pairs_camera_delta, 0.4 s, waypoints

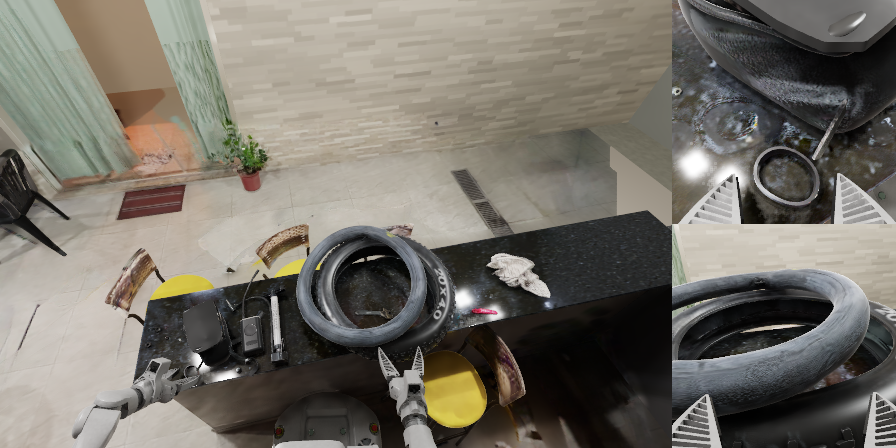R 212 426 1109, -1 -46 89, 100 -1 0, 119. L -535 541 1178, 17 18 97, 95 23 -21, 72. Camera 1269, -1 -67 -75

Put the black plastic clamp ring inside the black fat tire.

L: position x=+4 y=+1 z=+19 rotation rx=+0.2 ry=+0.0 rz=-0.1 grip=+1
